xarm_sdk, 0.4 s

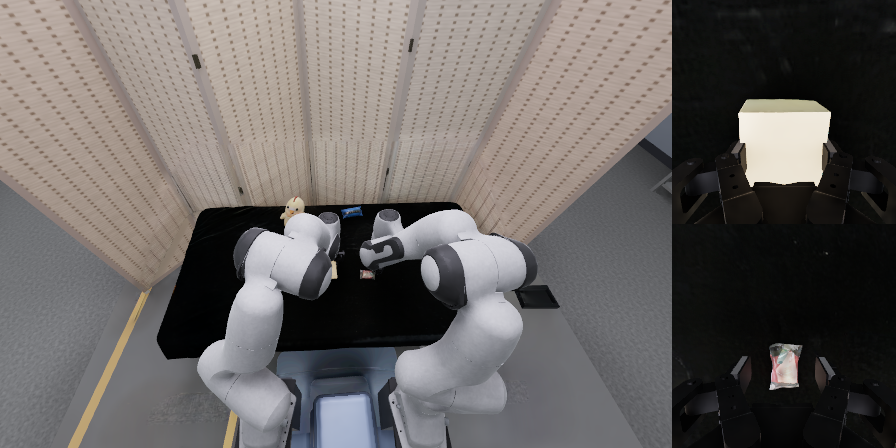R 480 -159 90, 0 -1 -100, -100 6 0, 58. L 518 50 36, 0 1 -100, 5 -100 -1, 57. Camera -120 33 1109, 63 -1 -78, -1 -100 1
right.set_servo_cartesian([479.9, -158.6, 90.5, 179.8, -0.3, -93.3])
right.set_gripper_position(575)
left.set_servo_cartesian([517.9, 49.6, 35.5, -179.6, -0.3, 3.0])
left.set_gripper_position(575)

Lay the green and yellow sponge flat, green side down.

right.set_servo_cartesian([479.9, -158.6, 90.5, 179.9, -0.4, -93.3])
right.set_gripper_position(576)
left.set_servo_cartesian([516.8, 49.9, 25.0, -179.6, -0.2, 3.0])
left.set_gripper_position(177)
